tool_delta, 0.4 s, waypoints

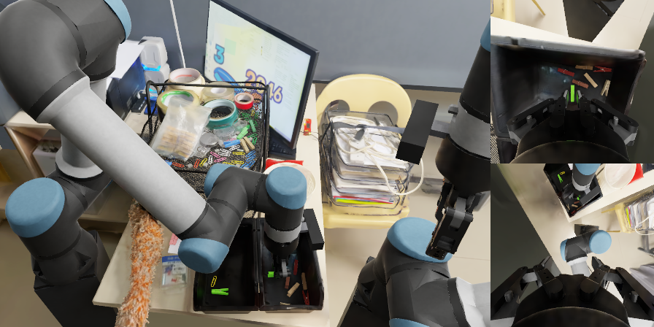R 271 384 294, 8 100 -1, 50 -3 87, 85. L 89 753 450, 2 100 0, 12 0 -99, 19. Camera 794, 1 68 73, 100 -2 0

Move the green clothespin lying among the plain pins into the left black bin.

R500500500 L499500511501500501500
